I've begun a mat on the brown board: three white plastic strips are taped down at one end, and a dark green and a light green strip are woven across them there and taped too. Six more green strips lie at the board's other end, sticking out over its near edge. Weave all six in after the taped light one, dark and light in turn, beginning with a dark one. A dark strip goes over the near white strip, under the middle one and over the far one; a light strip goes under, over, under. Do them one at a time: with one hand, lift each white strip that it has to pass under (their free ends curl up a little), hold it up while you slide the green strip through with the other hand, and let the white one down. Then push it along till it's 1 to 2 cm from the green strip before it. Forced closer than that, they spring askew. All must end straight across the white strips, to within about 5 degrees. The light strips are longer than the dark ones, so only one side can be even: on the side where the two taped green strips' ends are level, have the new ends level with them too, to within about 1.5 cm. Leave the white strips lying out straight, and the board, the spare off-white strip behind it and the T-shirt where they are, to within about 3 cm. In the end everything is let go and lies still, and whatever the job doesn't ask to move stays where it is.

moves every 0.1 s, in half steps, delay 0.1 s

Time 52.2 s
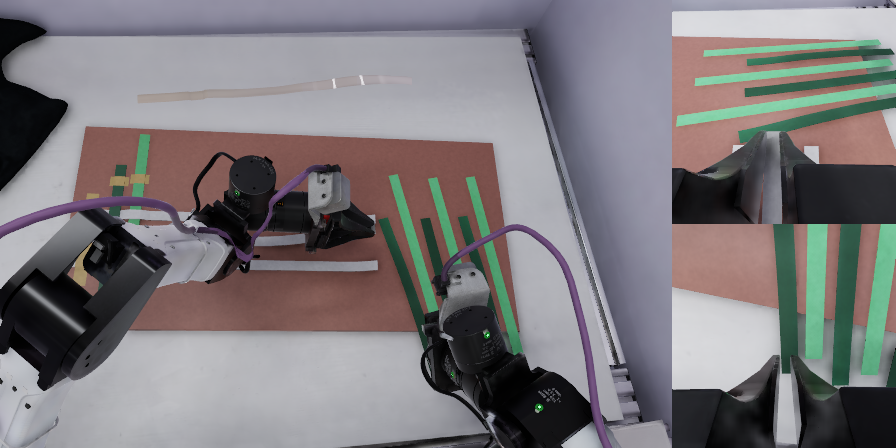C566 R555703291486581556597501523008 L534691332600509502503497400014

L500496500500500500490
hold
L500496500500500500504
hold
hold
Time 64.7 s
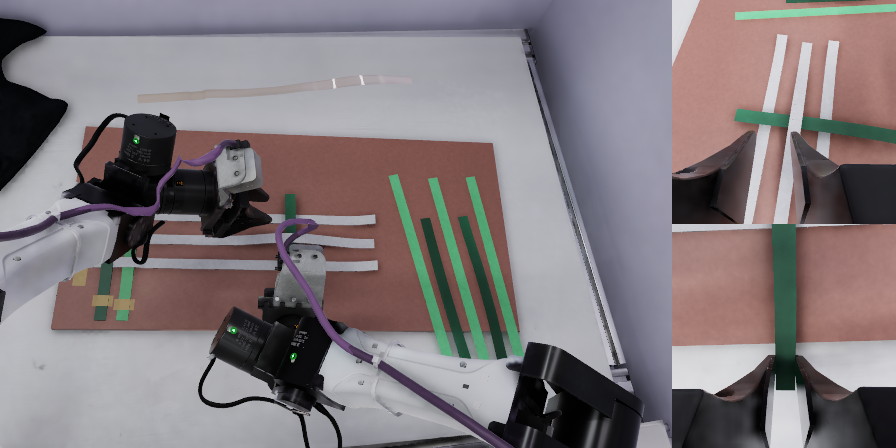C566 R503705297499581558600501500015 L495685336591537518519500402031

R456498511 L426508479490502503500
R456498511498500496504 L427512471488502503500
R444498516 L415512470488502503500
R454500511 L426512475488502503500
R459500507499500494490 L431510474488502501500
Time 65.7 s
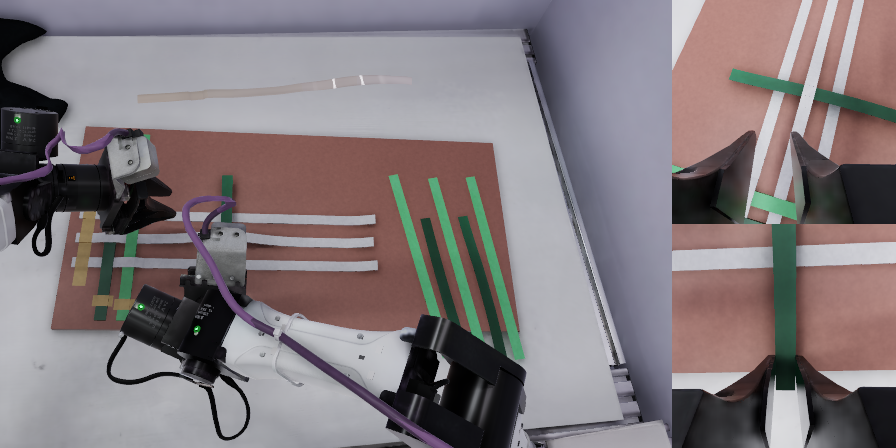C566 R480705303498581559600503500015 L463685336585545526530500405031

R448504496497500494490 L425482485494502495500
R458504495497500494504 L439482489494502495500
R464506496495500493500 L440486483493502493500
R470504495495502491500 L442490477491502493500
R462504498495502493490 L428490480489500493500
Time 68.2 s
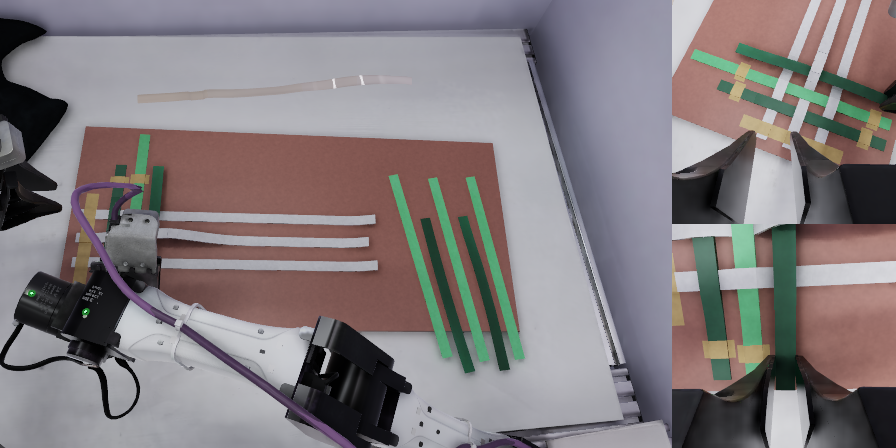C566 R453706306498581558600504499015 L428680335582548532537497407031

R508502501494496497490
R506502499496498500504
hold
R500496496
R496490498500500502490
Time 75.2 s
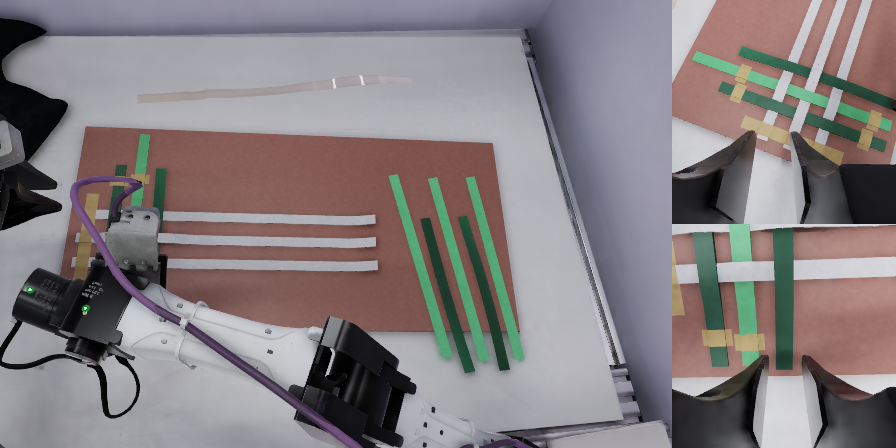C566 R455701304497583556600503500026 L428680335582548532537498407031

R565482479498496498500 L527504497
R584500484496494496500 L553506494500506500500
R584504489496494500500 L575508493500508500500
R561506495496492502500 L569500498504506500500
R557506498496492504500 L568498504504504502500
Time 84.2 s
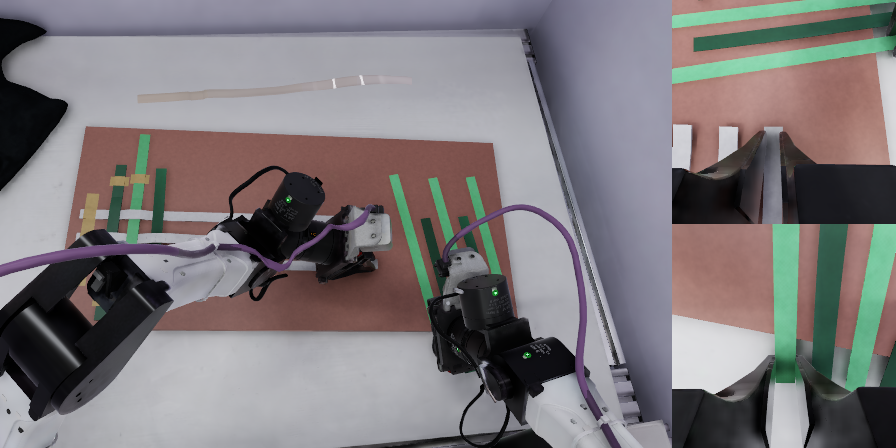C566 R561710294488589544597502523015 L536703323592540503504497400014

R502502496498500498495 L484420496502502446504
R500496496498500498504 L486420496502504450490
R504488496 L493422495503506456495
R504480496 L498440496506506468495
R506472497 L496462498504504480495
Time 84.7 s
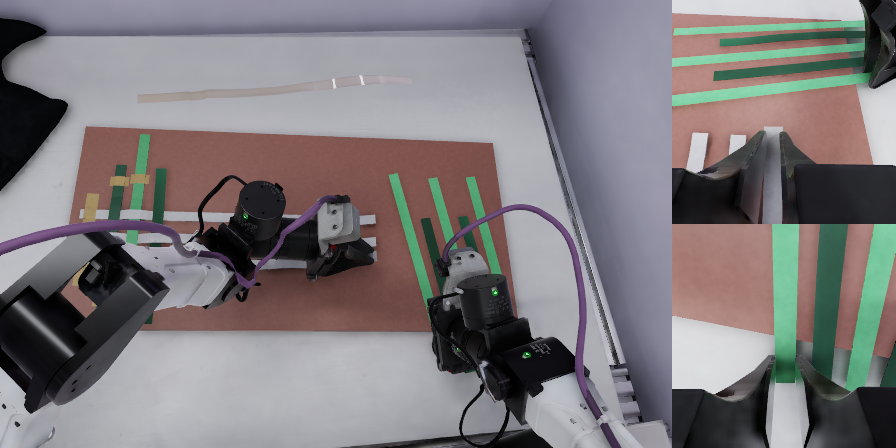C566 R561710295488589544597502523015 L534694323599516503504496400014

R506466497 L494480497503502488490
R504462502 L496488498503500492490
R501462506 L496492500505500494504
R499462508 L498494500505500494500
R499460508 L498494500502500496490
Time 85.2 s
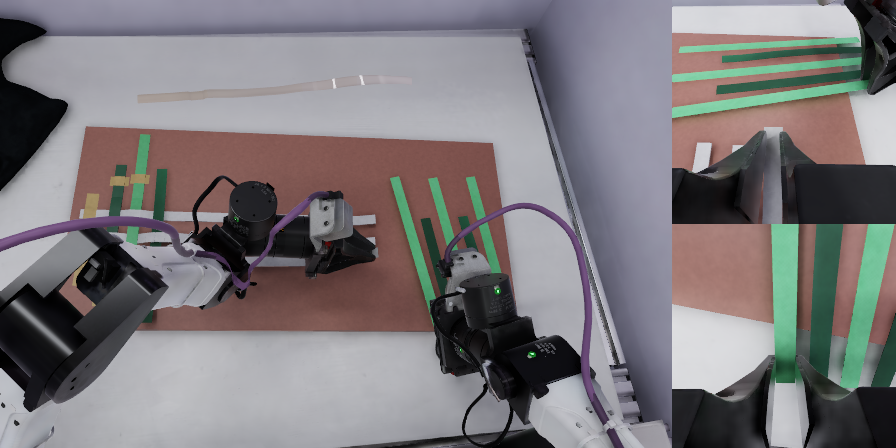C566 R561708293489590542597501523015 L534691323599510502503496400014

R499462510
R499466510 L498500500502500498504
R499472510 L500500500500500500490
R499476510 L500502500500500500495
R499476510 L500504500500500500495
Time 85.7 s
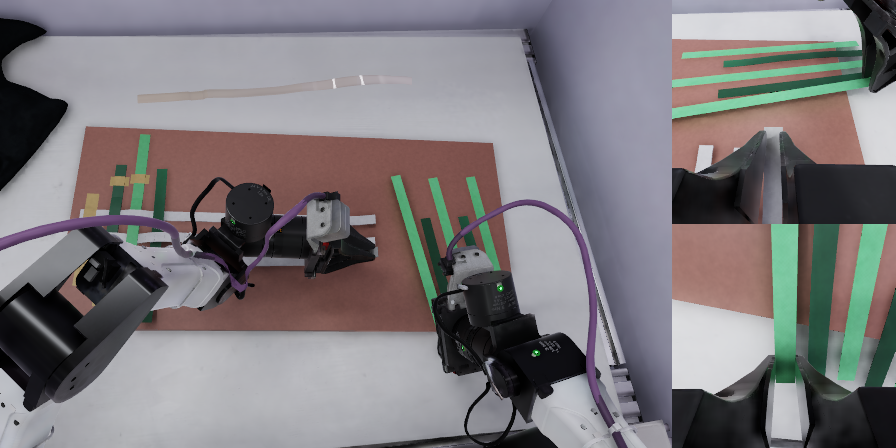C566 R561706293489590541597501523015 L534690323600508502503497400014

R499476512506498503500 L500504500500500500495
R499478512506498503500
R499486508
R498496500
hold
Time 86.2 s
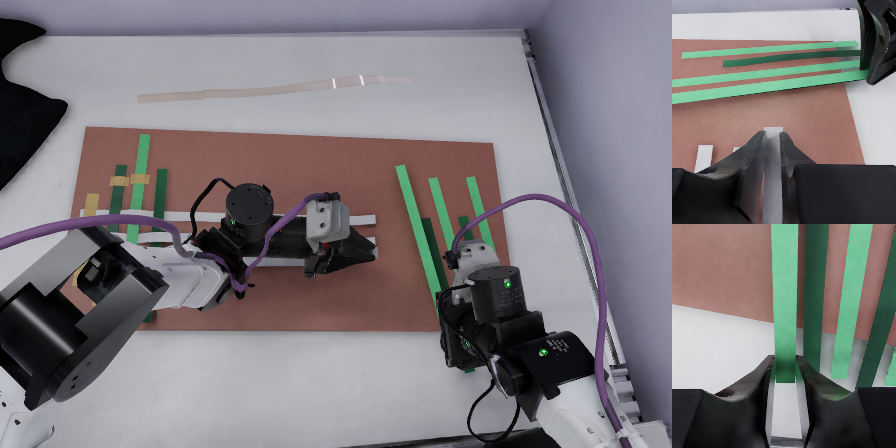C566 R562703295489589544597501522015 L534690323600508502502497400014

hold
hold
hold
hold
hold
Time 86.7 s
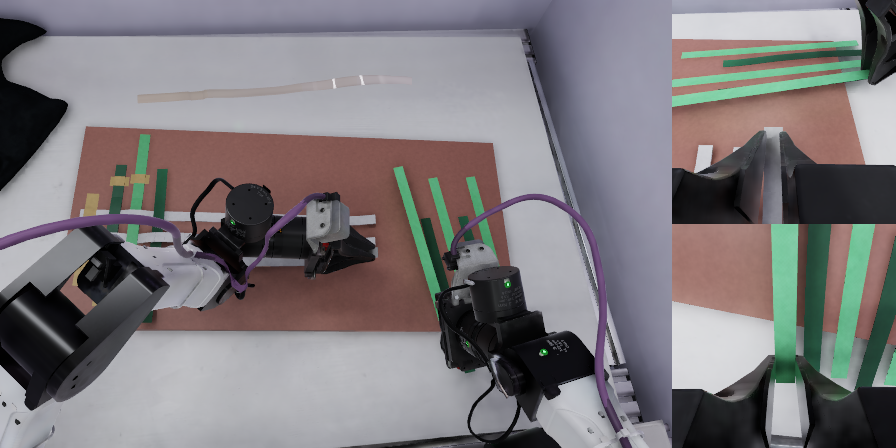C566 R562703294489589544597501523015 L534691323600508502502497400014

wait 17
R495500491500504500500
R488500483
R478498463500512500500
R468502442498518498500
R468506424494526495500
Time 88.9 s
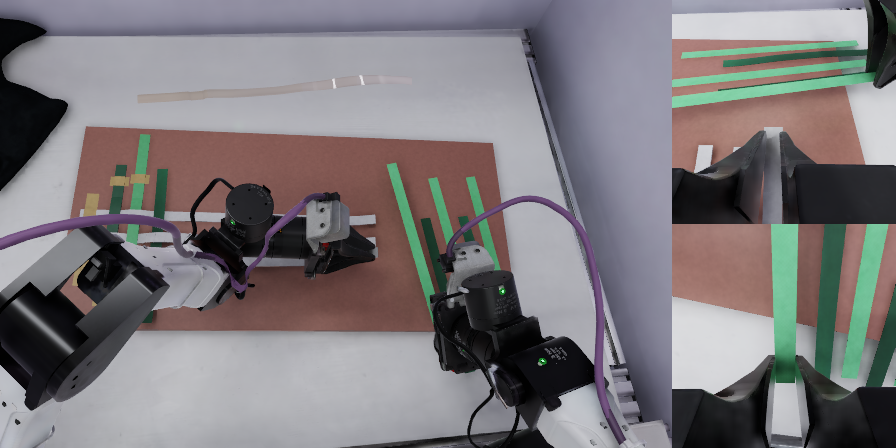C566 R558701293486587546597503524015 L534691323600508502502498400014

R475508419493534495500
R485508422493540493500
R490508426495544491500
R485502436499542492500
R478496447501540492500
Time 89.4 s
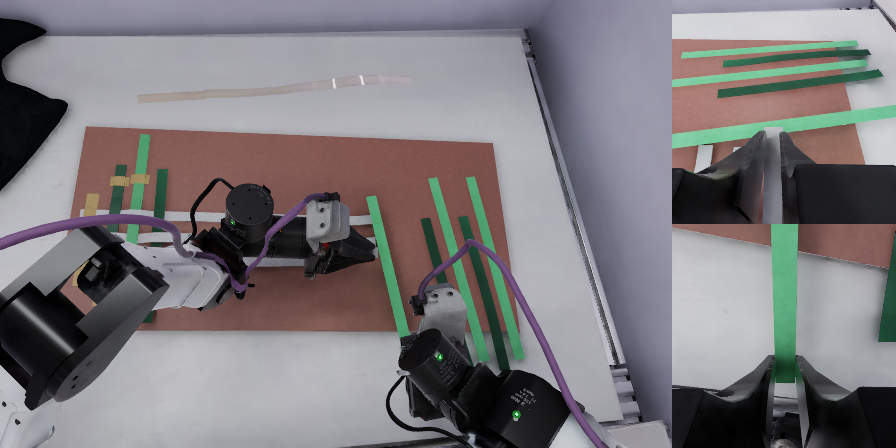C566 R547702277487589544598504519015 L534691323600508502502498400014

R462490459505536493500
R450486466507532495500
R443490469508528497500
R441494473506524499500
R448500478506520501500
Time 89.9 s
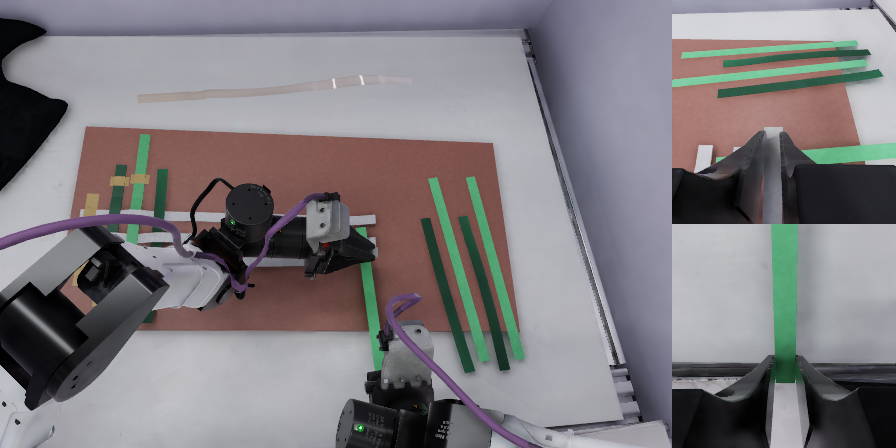C566 R537703266495591542599500510015 L534691323600508502502498400014

R454504483504516500500
R465504488504512500500 L502506500499500508490
R472500495504510500500 L504514500498500514490
R482496500504508500500 L510528501499500528490
R490492503504506500500 L514532504500500536490
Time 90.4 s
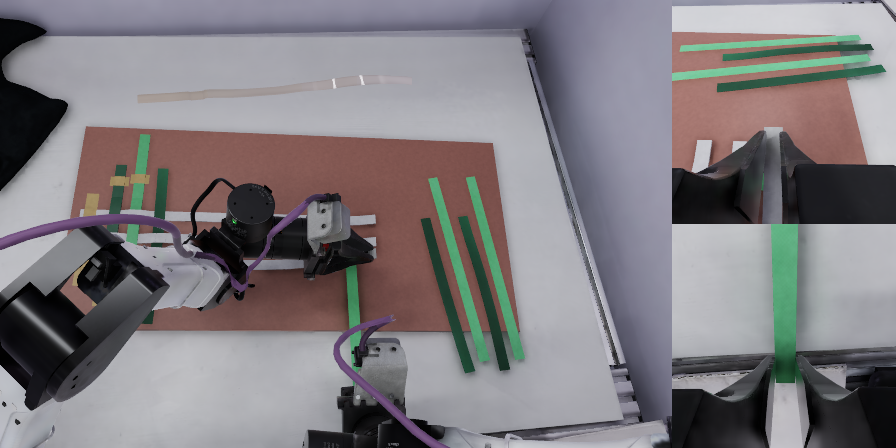C566 R529705262498591541600500504015 L533693323599512503503496400014

R496492504504504498500 L518524502502500536490
R500492504 L516514502502500532490
R500492504 L508502503503500523518
R500492504 L504488502503502512518
R500492504506500497500 L500480500503502506516
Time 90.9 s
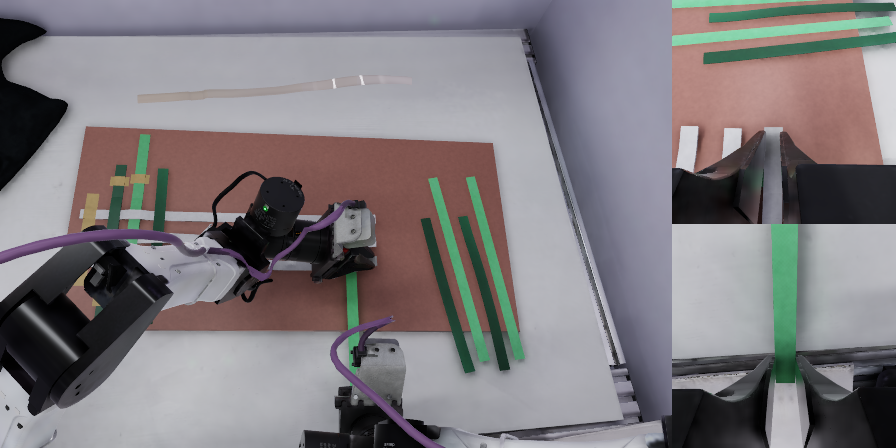C566 R528705262497591541600502502015 L535701323595530503504495400022

R506494505506500497500 L504470504
R509498505505500494500 L507456509506502499500
R511500507505502494500 L509450509508502497500
R509498507 L507438509506500497500
R507500507 L505428507507500495500
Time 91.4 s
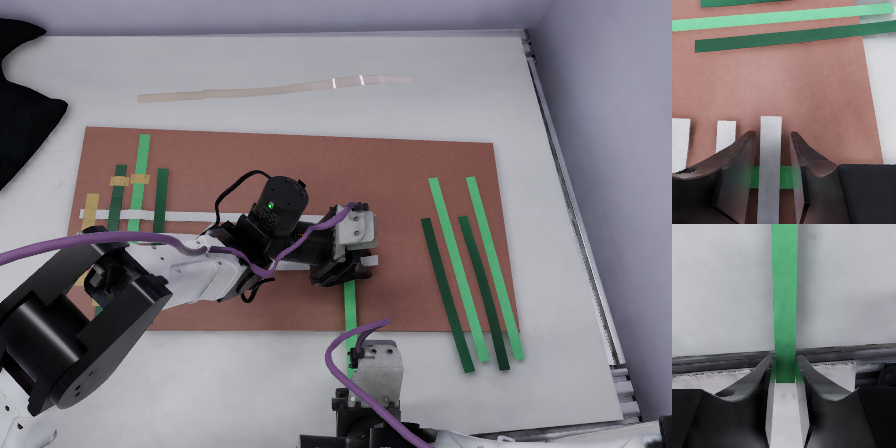C566 R528705261498591542600501503015 L535703323594534502504494400031

R504498504 L507420513506500499500
L508416521506500501500
L508422539507502507500
R496500498 L502436551507502513500
R496500498 L497458562503502523500
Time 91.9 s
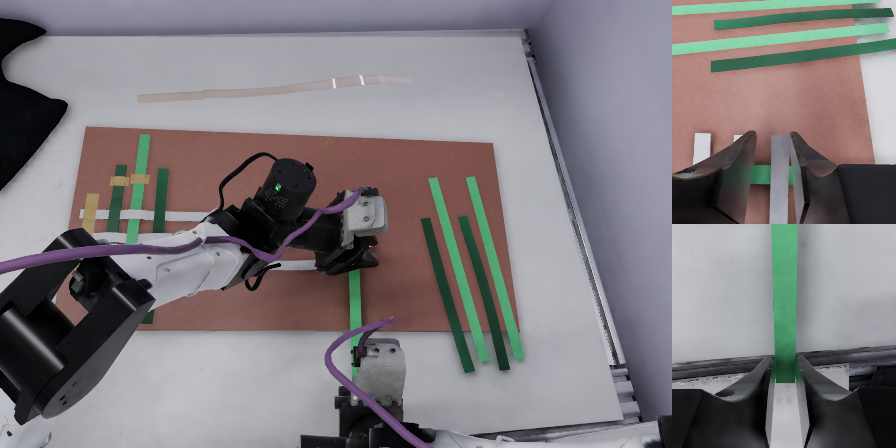C566 R529704262500590544600499502015 L537694325593536502503496400031

R496502498 L488482573501500528500
R498502498 L480524570496498532500
R498502498 L475568558490498533500
R498502496 L474596533487500529500
R496502496 L478590520490502521500
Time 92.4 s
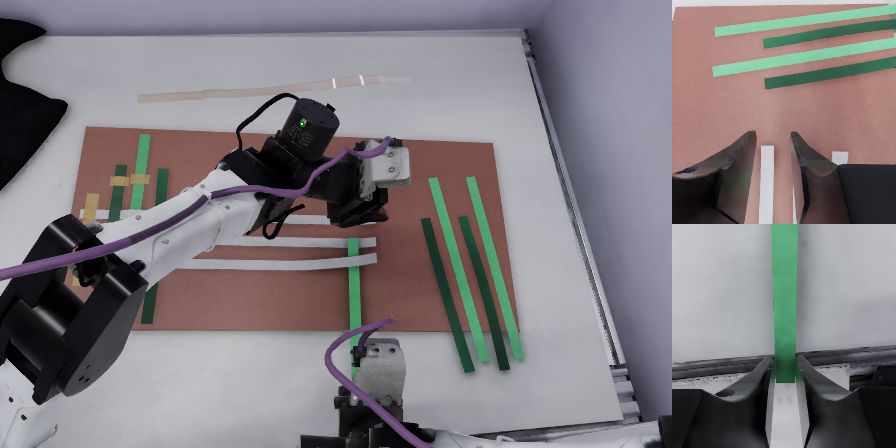C566 R529704262500590544600499502015 L539688339589545504504501400031

R496502496 L484562514494502513500
L492538515
L498520518
L498518516
L498518516
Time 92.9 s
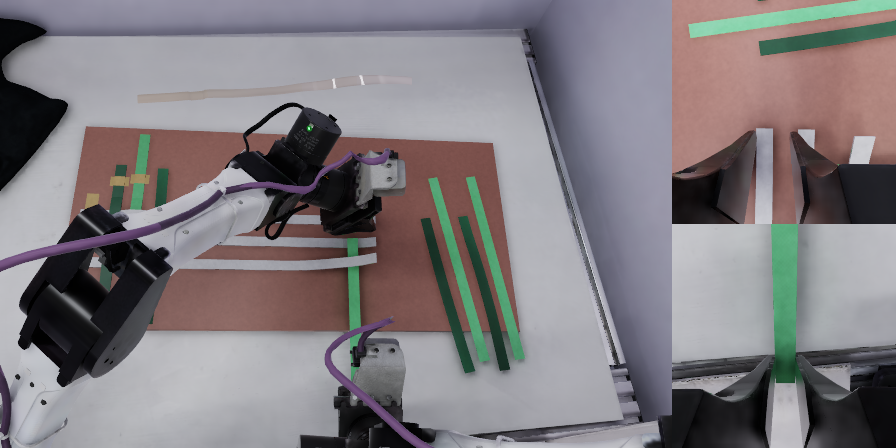C566 R529704262499590544600500502015 L537700340585552501503497400031

L498518516
L500518516
L502514516
L502512516
L500512514
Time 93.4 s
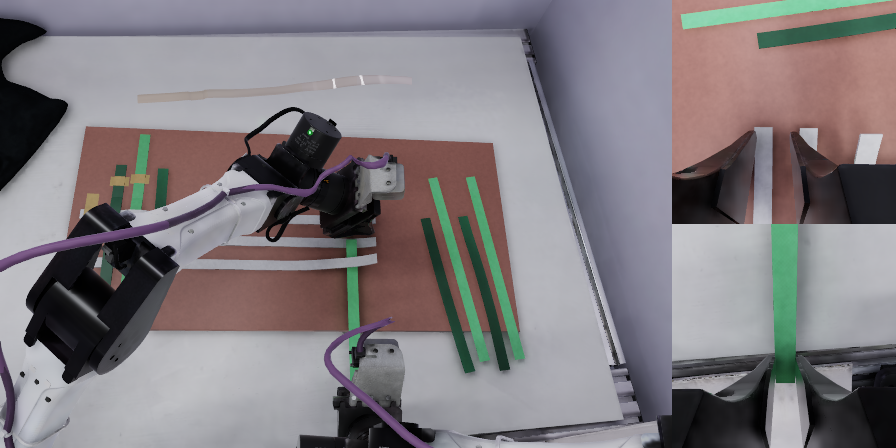C566 R528704262499590543600500502015 L537703340585553500503496400031

L500508514
L500506514
L499506512
L499506512
L499504512
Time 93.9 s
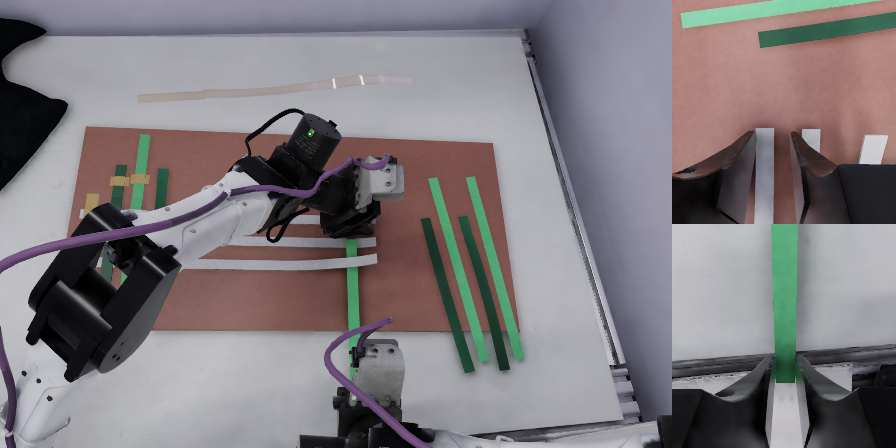C566 R528704262499590543600500502015 L537704340585553501503497400031

L499504512
L499500510
L501494506
L502494502
L502494500
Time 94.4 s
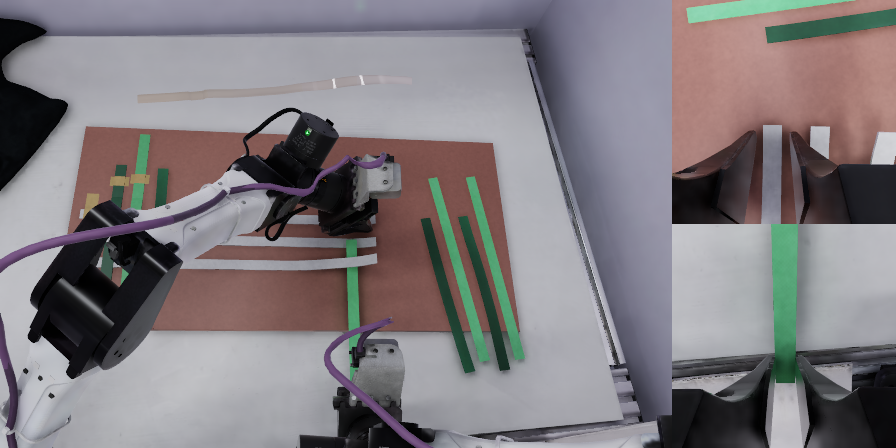C566 R528704262499590543600500502015 L536705342585552501503497400031

L502496498
L502496498
hold
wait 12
L502498498498500498477
L500498498498500498477
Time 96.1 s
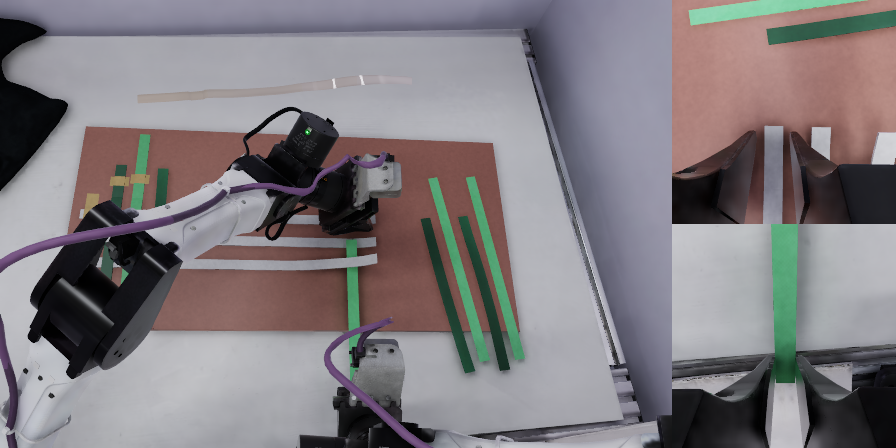C566 R528704262499590543600500502015 L536705342585552502503498400028

L500498498498500498484
L500500498498500500495
L500498498500500500494
L500500498500500500494
L498494500499500494490
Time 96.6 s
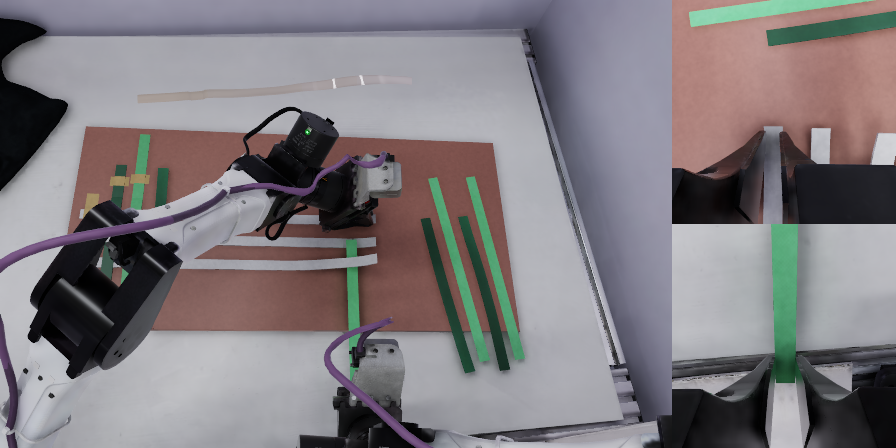C566 R528704262499590543600500502015 L537704342585552501503498400014

L498488500499500488490
L496476500501500474490
L494466501502500464490
L490450501503498458490
L488440503501498456490
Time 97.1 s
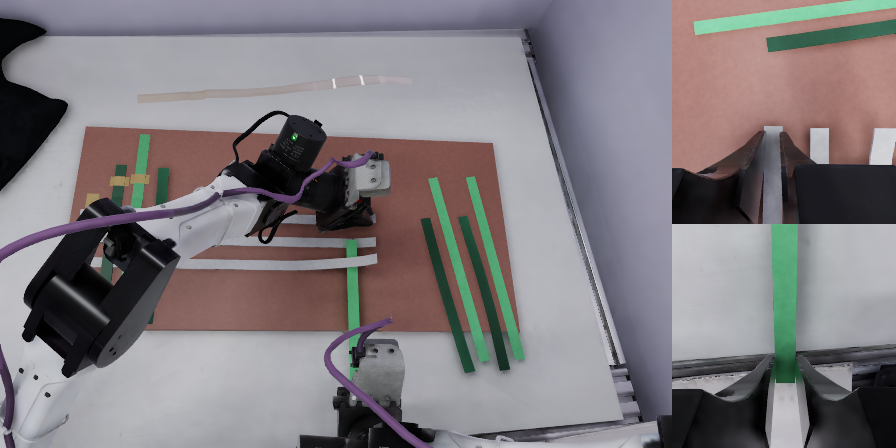C566 R528704262499590543600500502015 L536703342591542501502497400014

L486434502501498454490
L484428502502498452490
L486430502501498458490
L490430501502498462490
L496442502503500474490
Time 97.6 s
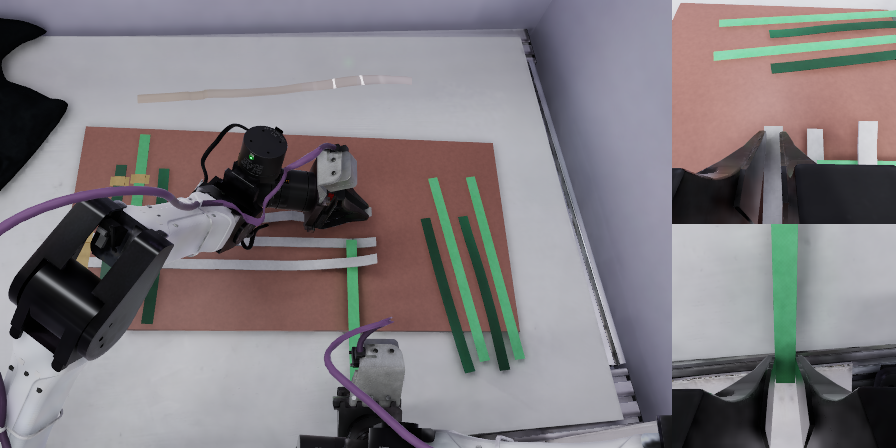C566 R528704262499590543600500502015 L533697342598518501502496400014

L496462502504498484490
L496480504501496492490
L496490504500494496490
L497492506500494498490
L498496504500494500490
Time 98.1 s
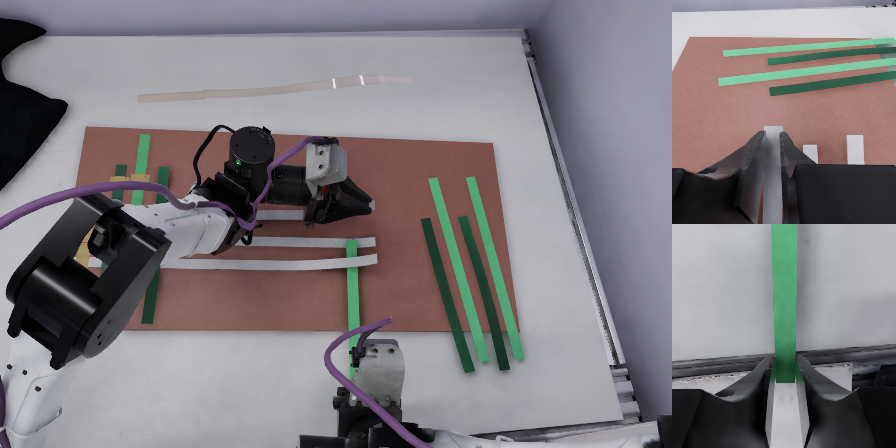C566 R528704262499590543600500502015 L533691342600509500500496400014

L498496504
L497498506
L500496504
L500492504
L500492502
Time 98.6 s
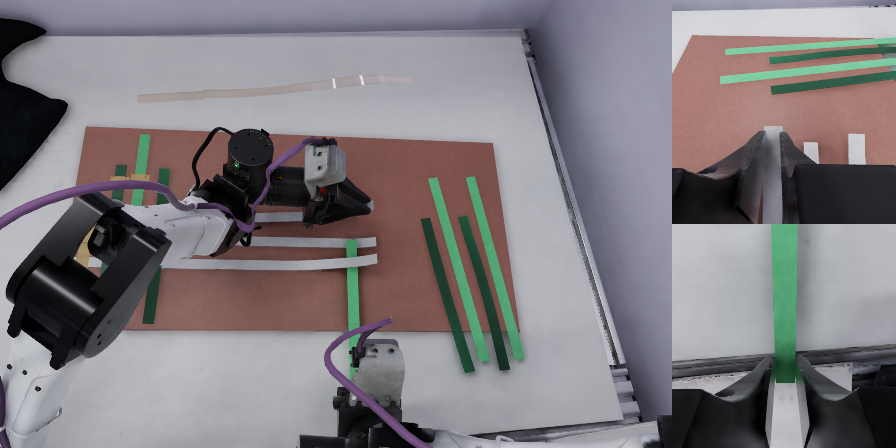C566 R528704262499590543600500502015 L533692342600509501501496400014

L500492502
L500492500
L500494500
hold
hold
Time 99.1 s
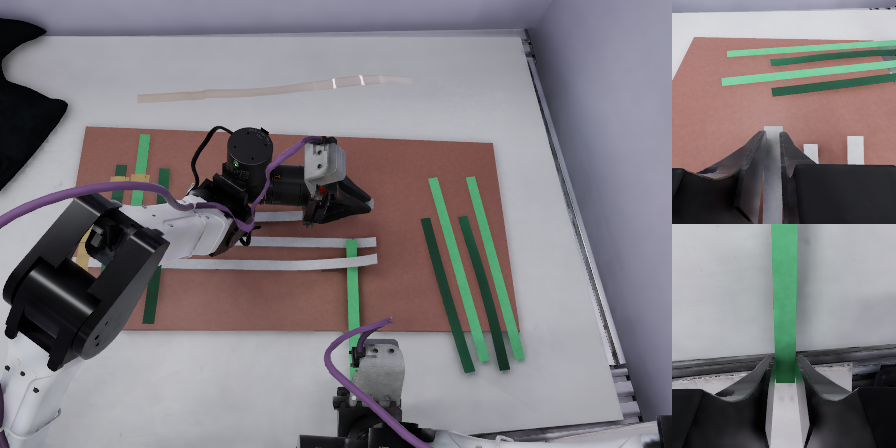C566 R528704262499590543600500502015 L533691342600508502502496400014

hold
hold
hold
hold
hold
hold
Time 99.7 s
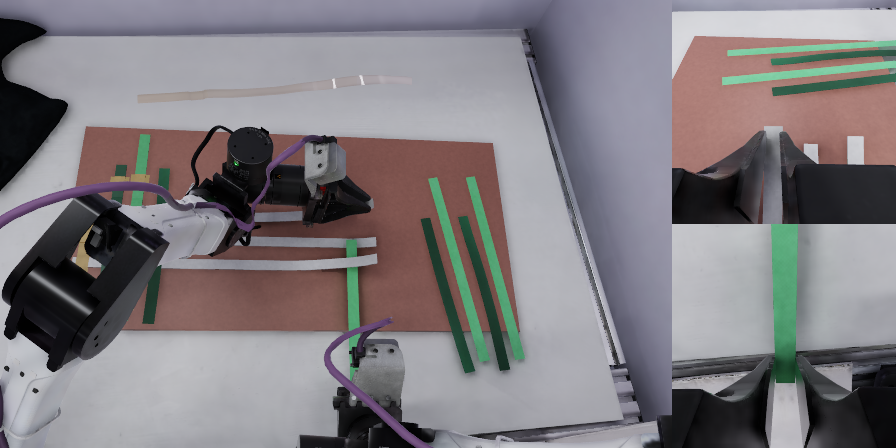C566 R528704262499590543600500502015 L533691342600509502502496400014

R501500510
R500500520
R497500544
R493502564502496502500
R489502579504492502500
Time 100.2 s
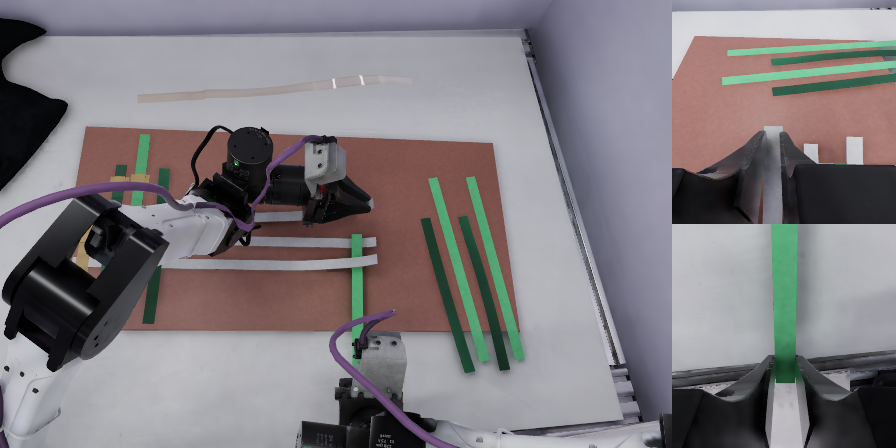C566 R529704266501590543600500499015 L533691342600509502502496400014

R484504585504488502500
R482506583504486500500
R481504580504486500500
R475500564502484502500 L504508500501500506490
R468494551503484506500 L506514501501500512490
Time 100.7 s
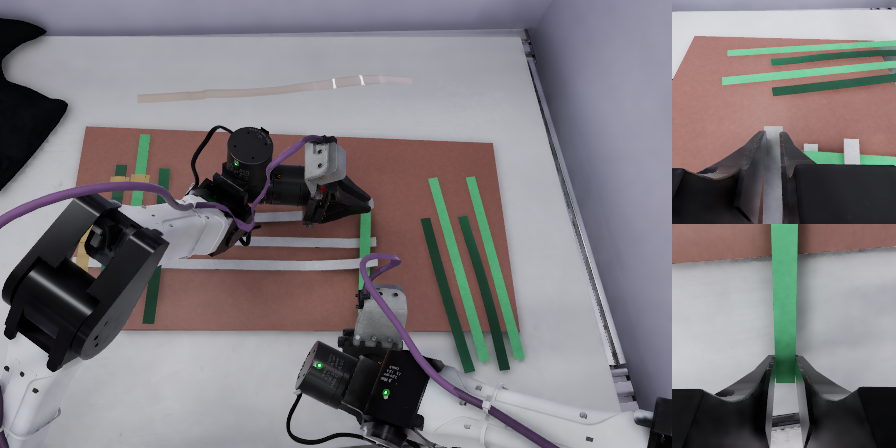C566 R531706281505590544600496496015 L533691342600509502502496400014

R464488532503486508500 L510528501501500526490
R467488520503488510500 L514534504502500534490
R472488513501490510500 L518526502502502534490
R475488509501492508500 L516520502502502532490
R477488507501494508500 L506512503501502522518
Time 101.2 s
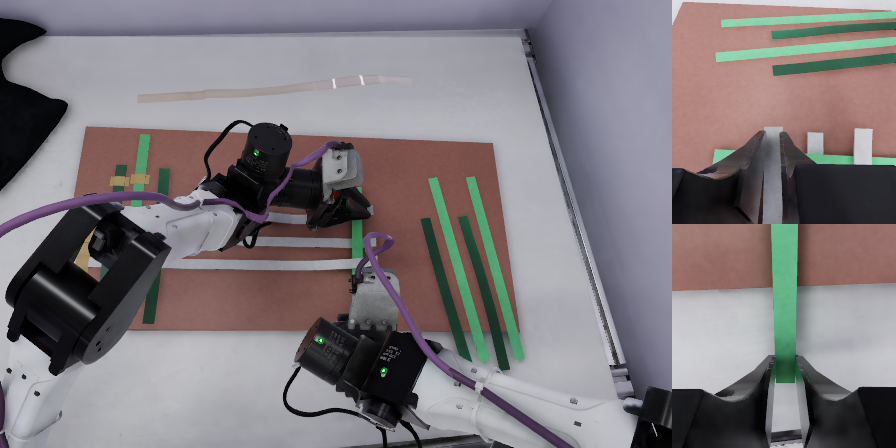C566 R530707285503590544600496500015 L534697342597524503504496400014

R475488507503494508500 L502504502500502514518
R477490507503496508500 L500498502501502506516
R483494504501496506500 L504488504
R492496503 L501476506
R496498502 L497468508
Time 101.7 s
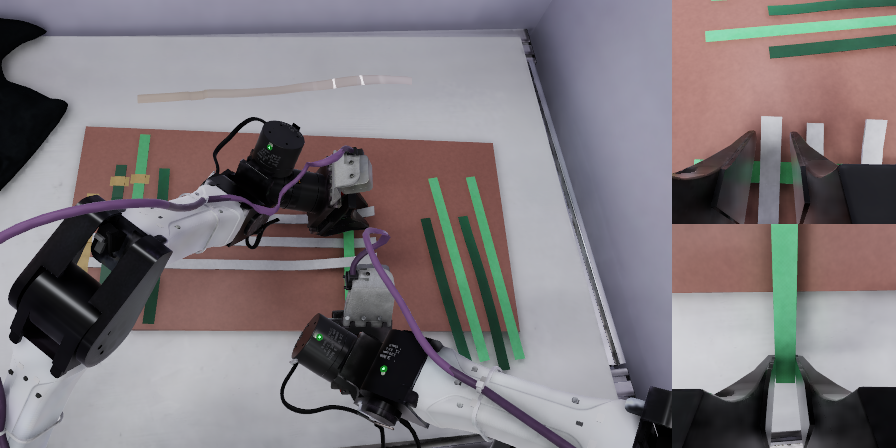C566 R527706286500589545600499502015 L534701342594533502504495400031

L481456506
L468446502504502498500
R491498505 L440446499504498498500
R483498508 L416456496500498500500
R481500510 L419478491496498502500
